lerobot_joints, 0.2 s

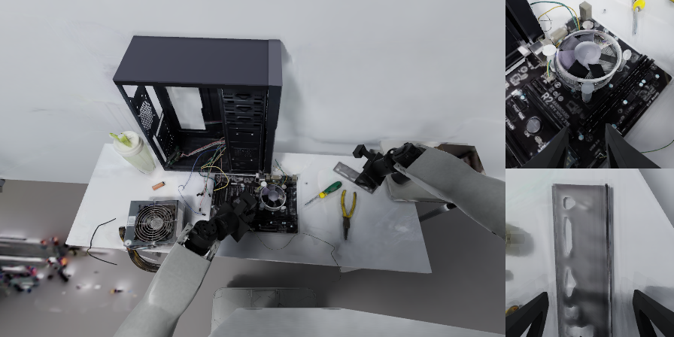R joints -33 -53 66 73 -28 -32 32, 552 -345 28, 18 26 -95, 79 -61 -2, 70. L joints -22 22 -19 -112 -8 33 28, 383 73 109, 49 -53 -69, -74 -67 -1, 31. Torso joints -170. Base. Head 0 64. Camera 160 62 864, 45 0 -89, 0 -100 0
{"right_j1.pos": -32.7, "right_j2.pos": -52.6, "right_j3.pos": 66.1, "right_j4.pos": 72.9, "right_j5.pos": -27.8, "right_j6.pos": -31.7, "right_j7.pos": 32.5, "right_grip.pos": 78, "left_j1.pos": -21.9, "left_j2.pos": 22.1, "left_j3.pos": -18.7, "left_j4.pos": -111.6, "left_j5.pos": -7.8, "left_j6.pos": 33.0, "left_j7.pos": 27.6, "left_grip.pos": 34, "t1.pos": -170.0, "forward.pos": 0.0, "left.pos": 0.0, "turn_left.pos": 0.0, "pan.pos": 0.0, "tilt.pos": 63.6}

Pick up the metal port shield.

{"right_j1.pos": -32.7, "right_j2.pos": -52.5, "right_j3.pos": 66.2, "right_j4.pos": 72.9, "right_j5.pos": -27.8, "right_j6.pos": -31.7, "right_j7.pos": 32.5, "right_grip.pos": 80, "left_j1.pos": -21.9, "left_j2.pos": 22.1, "left_j3.pos": -18.6, "left_j4.pos": -111.6, "left_j5.pos": -7.7, "left_j6.pos": 33.0, "left_j7.pos": 27.7, "left_grip.pos": 35, "t1.pos": -170.0, "forward.pos": 0.0, "left.pos": -0.1, "turn_left.pos": 0.0, "pan.pos": 0.0, "tilt.pos": 63.6}
